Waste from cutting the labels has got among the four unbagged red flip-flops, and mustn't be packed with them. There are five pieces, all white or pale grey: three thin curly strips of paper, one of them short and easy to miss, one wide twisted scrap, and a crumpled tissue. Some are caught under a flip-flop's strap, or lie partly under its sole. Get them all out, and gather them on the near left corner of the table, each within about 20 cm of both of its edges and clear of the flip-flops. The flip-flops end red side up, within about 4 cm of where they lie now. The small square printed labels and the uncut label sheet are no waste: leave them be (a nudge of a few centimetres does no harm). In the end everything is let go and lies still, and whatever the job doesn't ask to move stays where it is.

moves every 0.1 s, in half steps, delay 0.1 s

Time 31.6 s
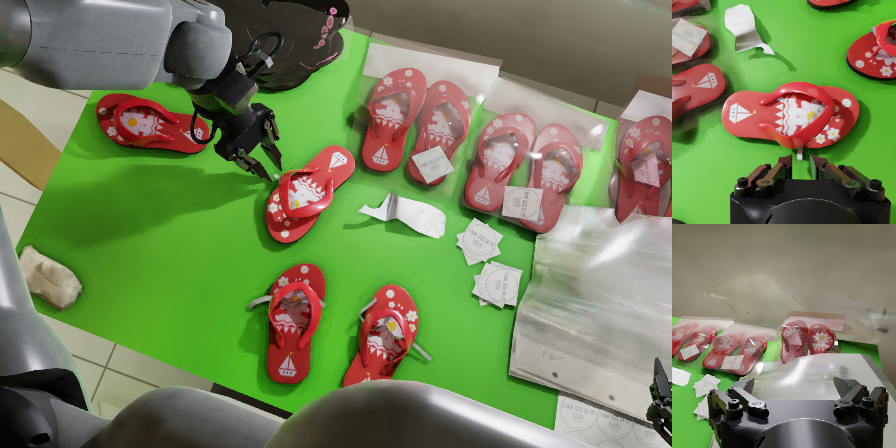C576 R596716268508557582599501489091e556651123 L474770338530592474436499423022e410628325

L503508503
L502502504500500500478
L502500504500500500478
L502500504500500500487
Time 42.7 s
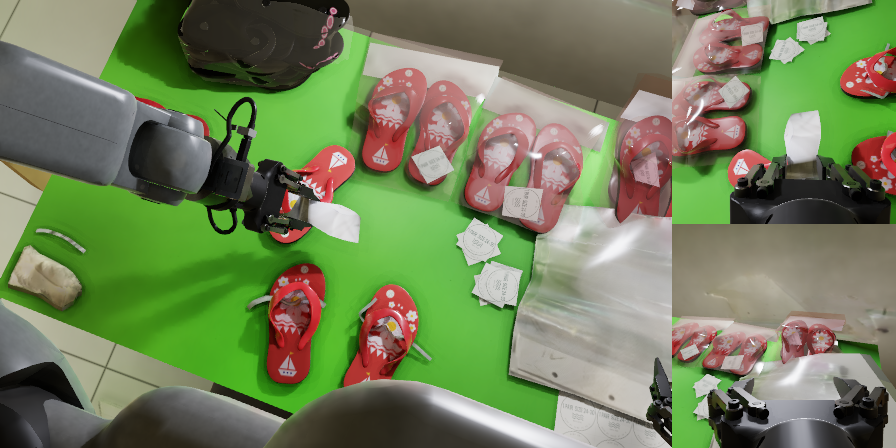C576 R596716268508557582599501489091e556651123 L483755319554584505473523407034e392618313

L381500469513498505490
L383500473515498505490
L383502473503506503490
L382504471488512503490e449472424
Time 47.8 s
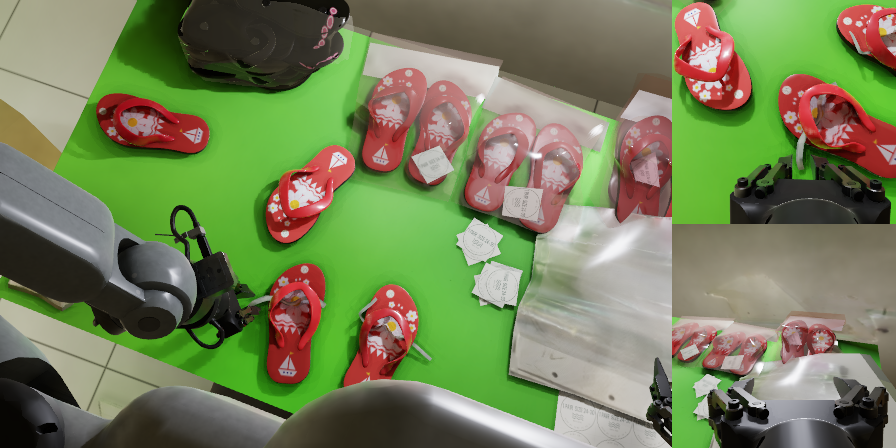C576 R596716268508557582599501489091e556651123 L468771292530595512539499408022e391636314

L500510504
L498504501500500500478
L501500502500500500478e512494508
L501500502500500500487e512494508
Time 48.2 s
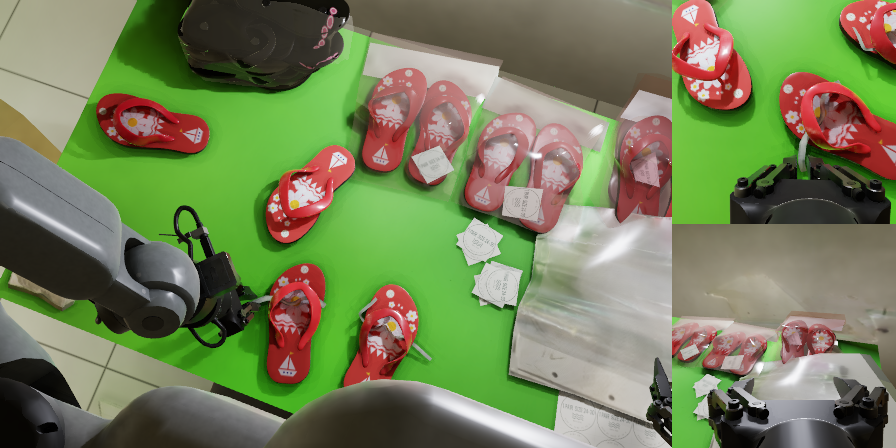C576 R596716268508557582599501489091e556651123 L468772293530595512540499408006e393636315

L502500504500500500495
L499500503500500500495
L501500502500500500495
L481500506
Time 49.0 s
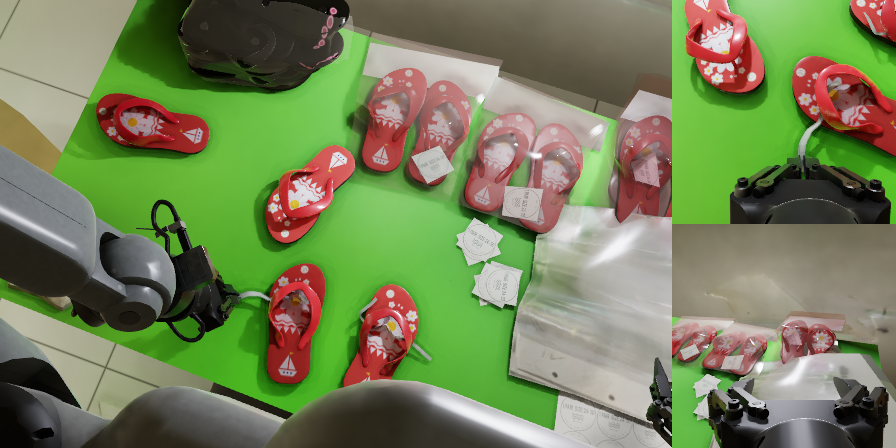C576 R596716268508557582599501489091e556651123 L459772295530595512539499408006e386631310

L440500516
L442496517
L449494517
L464494513
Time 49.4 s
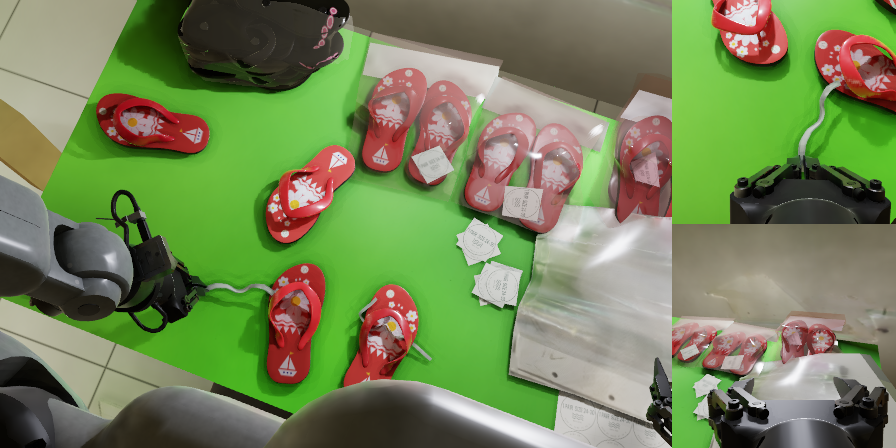C576 R596716268508557582599501489091e556651123 L448771298530595512539499408006e377625301

L470468512
L471440514
L489454511
L502484506e486494476
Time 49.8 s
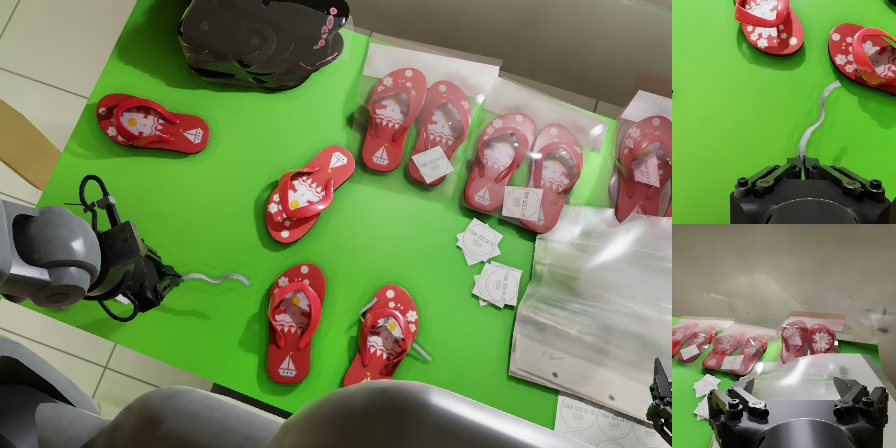C576 R596716268508557582599501489091e556651123 L442764301530595512540500408006e370620292

Le494504490
hold
hold
hold
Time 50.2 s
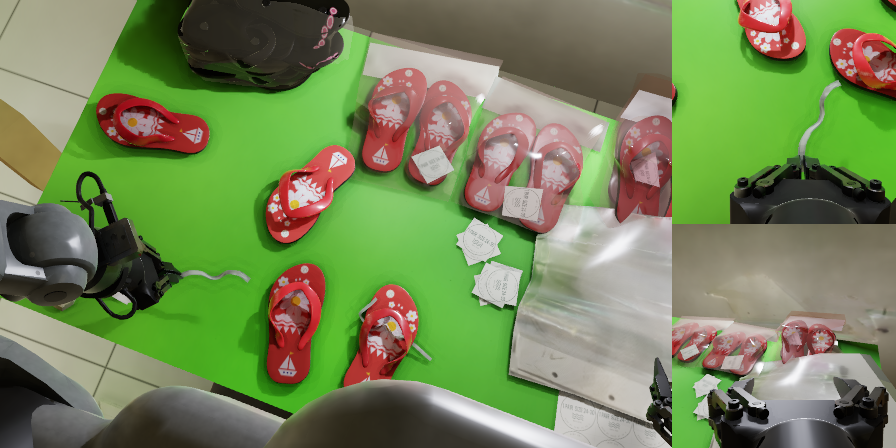C576 R596716268508557582599501489091e556651123 L443764300530595512540499408006e370617291

L465498519500512500495
L427498539500524500495
L384504565503530503495
L370504567502532504495
L364506569502532506495
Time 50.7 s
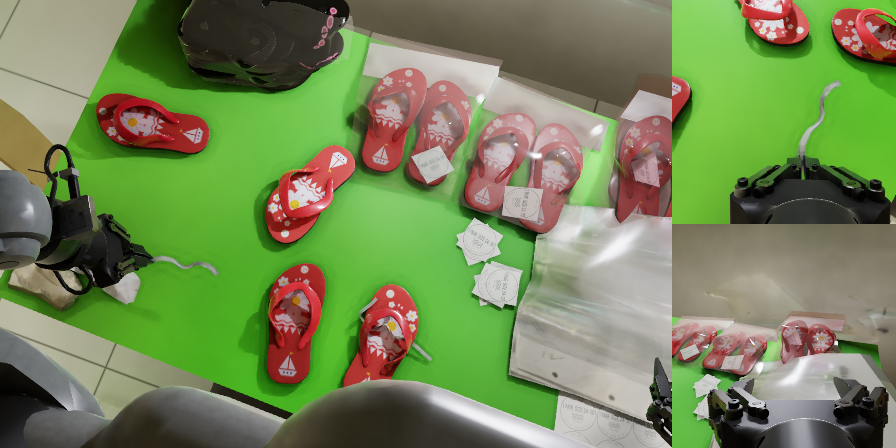C576 R596716268508557582599501489091e556651123 L426763308534594504519498402006e374609295

L368508572504530505495e503494501
L399528555502518504495e482530488
L428548541502506504495
L468544518
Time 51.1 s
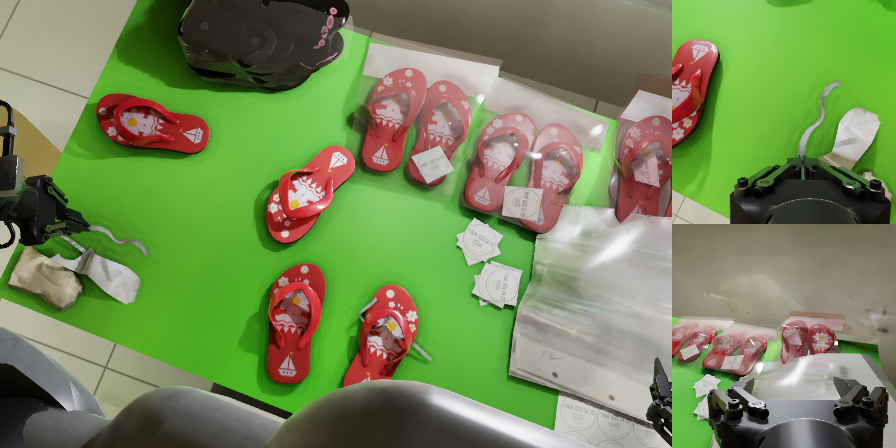C576 R596716268508557582599501489091e556651123 L407768319533595500504499400006e375610295

L484530509
L497514503500500500514
L498506501500500500513
L498502501500500500510
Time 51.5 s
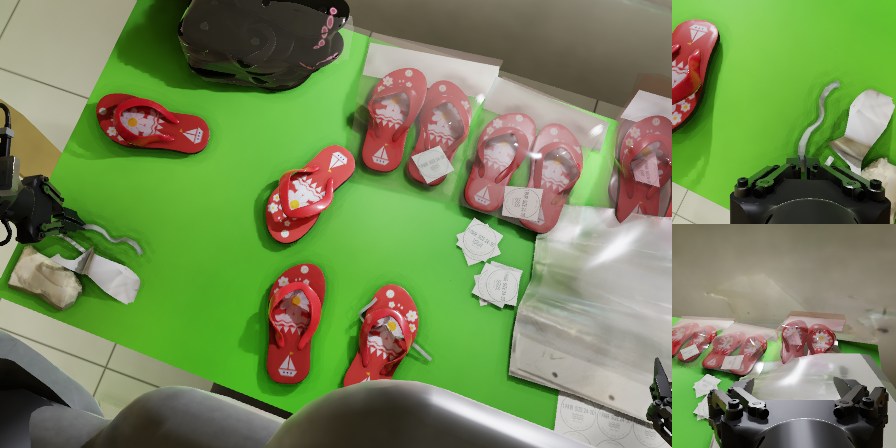C576 R596716268508557582599501489091e556651123 L405772320532595501504499400015e372615294

hold
hold
hold
hold
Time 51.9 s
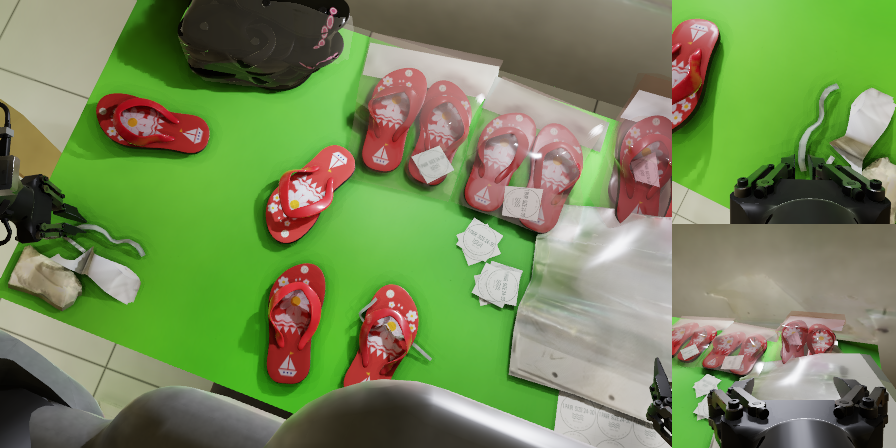C576 R596716268508557582599501489091e556651123 L405772320532595501504499400017e373613295

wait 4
L511462495500504500500
L522426491500506500500
L566422481502512499500
L598440464500518500500
L626466448499522498500
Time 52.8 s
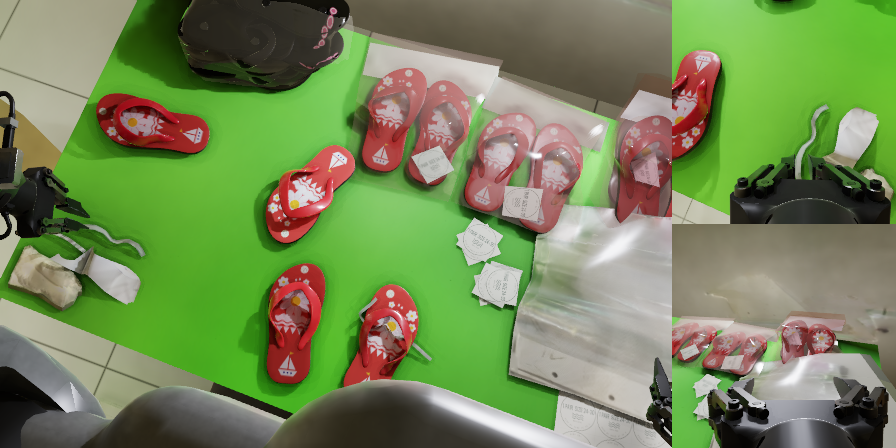C576 R596716268508557582599501489091e556651123 L415759316531595498496499400017e378604297

L632486452499522498500
L636496446497522499500e496536510
L633496449499522498500e499546518
L635496448500520496500
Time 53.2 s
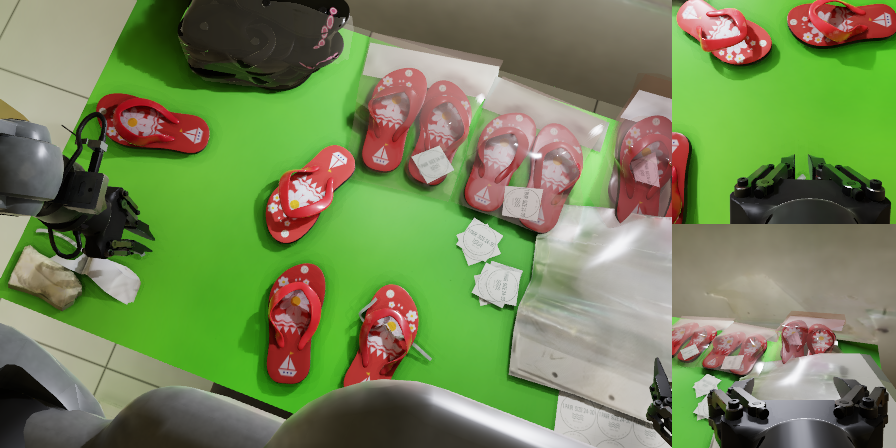C576 R596716268508557582599501489091e556651123 L440758307530595494481500402017e382606302

L631498450499520498500
L632498447497522499500
L632498447499524498500
L629498446499526498500e592542570
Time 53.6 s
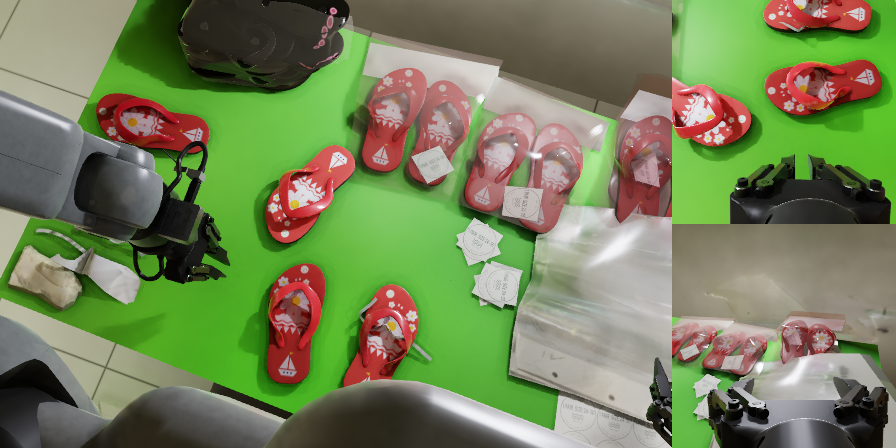C576 R596716268508557582599501489091e556651123 L465758299529595490467500406017e394614314

L627498445499526498500e602542564
L629498451499524498500
L626498450500524500500
L625500457500524500500
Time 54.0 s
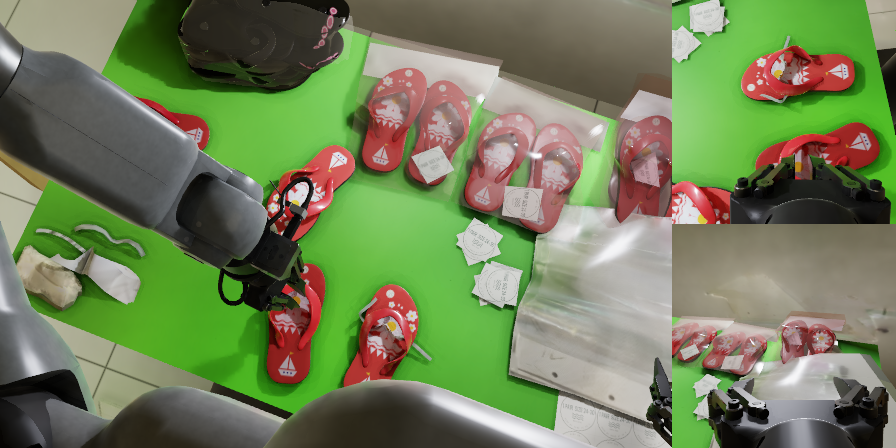C576 R596716268508557582599501489091e556651123 L490757288526595485451499413017e418621326

L627500456500526500500
L624504459502524499500e654510516
L623506458502522499500e654508505
L596514471502512499500
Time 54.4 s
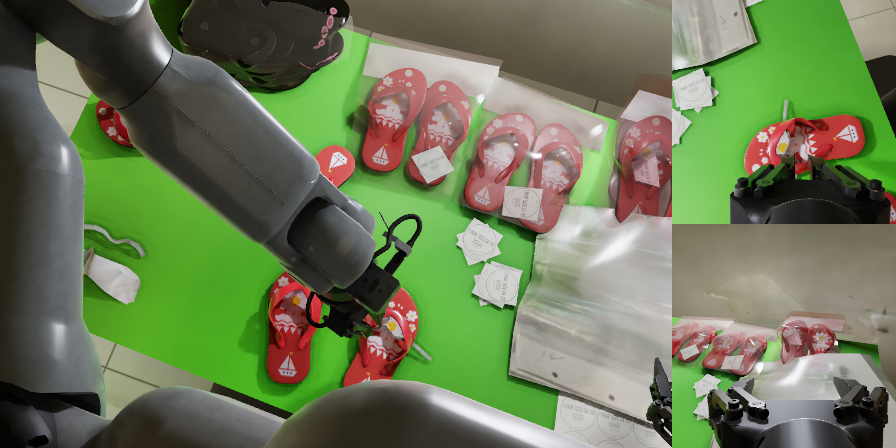C576 R596716268508557582599501489091e556651123 L515758279523595480437499423017e443626331

L574520480
L536514492
L514504498e520498496
Le510492498
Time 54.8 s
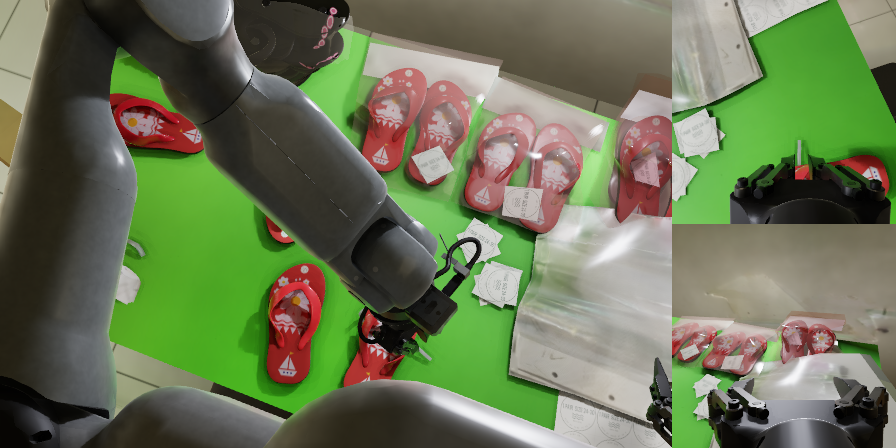C576 R596716268508557582599501489091e556651123 L525760276523595480436499423017e455629330

hold
hold
hold
hold
hold
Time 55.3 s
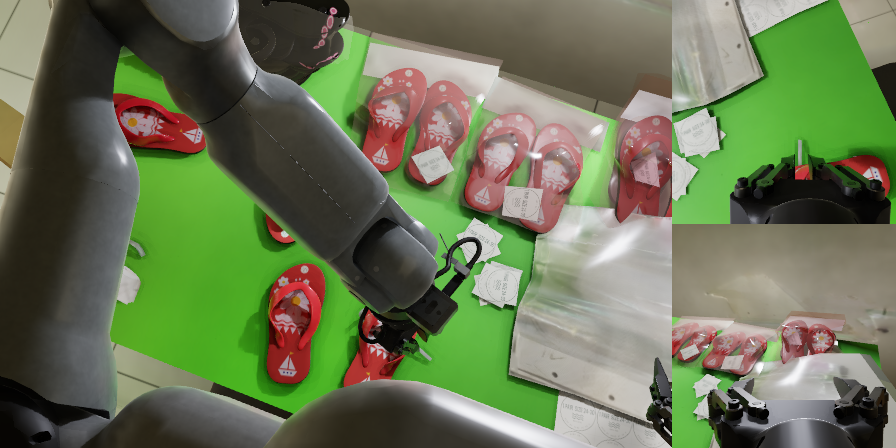C576 R596716268508557582599501489091e556651123 L525760276523595480436500423017e457629330

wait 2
L505524496
L511548491500502500500
L510552487
L509542490
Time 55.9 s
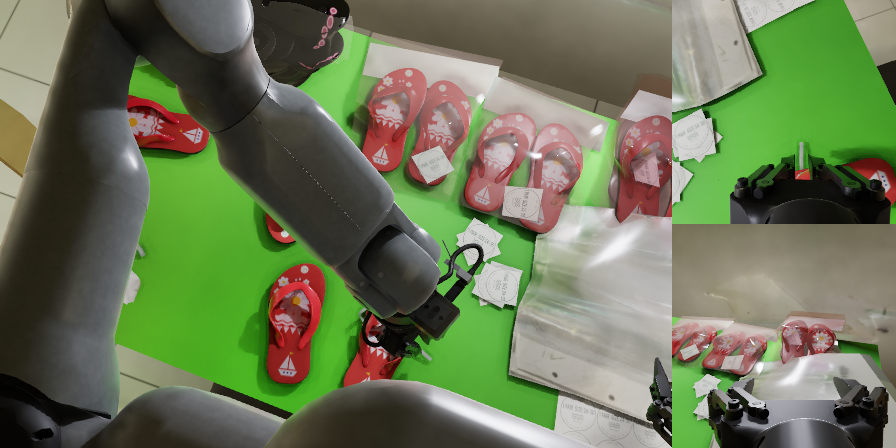C576 R596716268508557582599501489091e556651123 L526767275523595480435500424017e460633329

L508532492
L506526493e521514493
L505516496e517504495
L501510497
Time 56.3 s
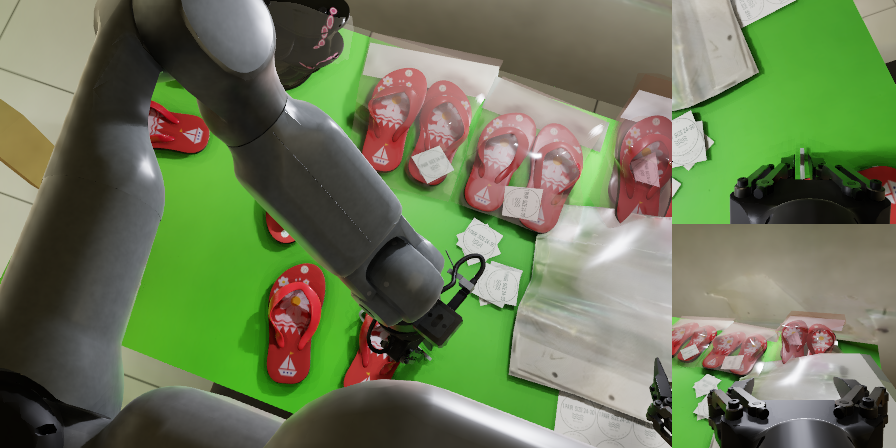C576 R596716268508557582599501489091e556651123 L528772274523595480435500424017e463637328

L501504497498500501483
L498502496498500501483
L498502496500500500490
hold
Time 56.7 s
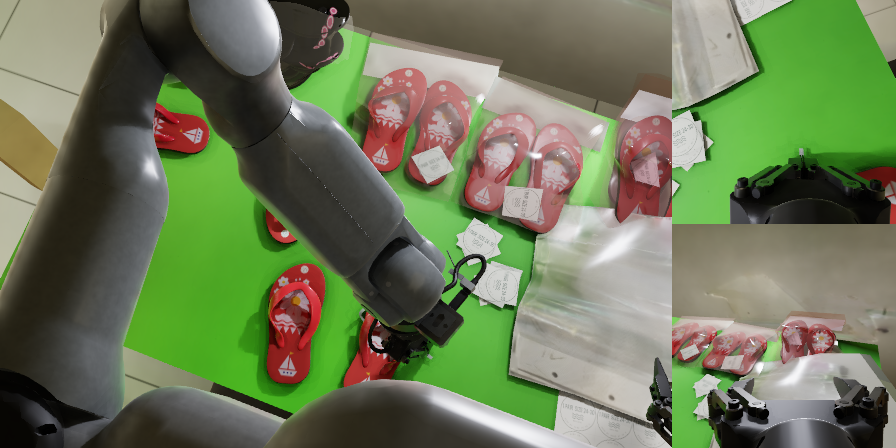C576 R596716268508557582599501489091e556651123 L528773274523595480435500424003e464637328

L498500494
hold
L507492501491500495498
L514486507484500487498
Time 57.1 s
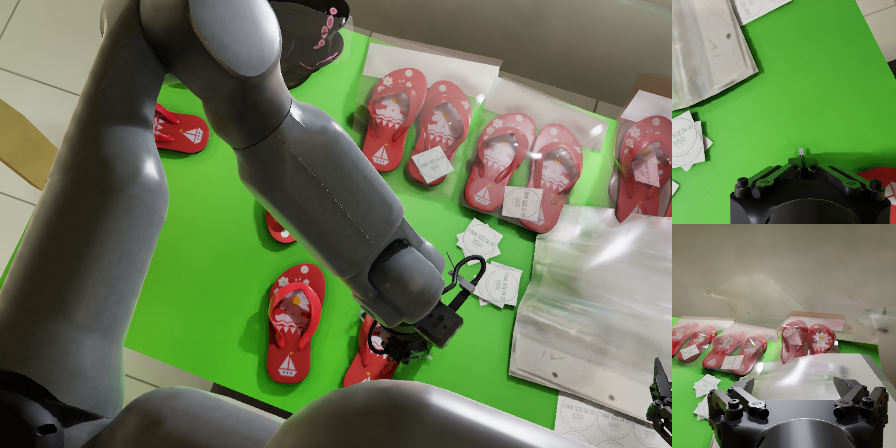C576 R596716268508557582599501489091e556651123 L528772272524594477435498424003e463637328

L522492521490486491498
L525500518496474502498
L530500500497468503498
L530500500499464503498
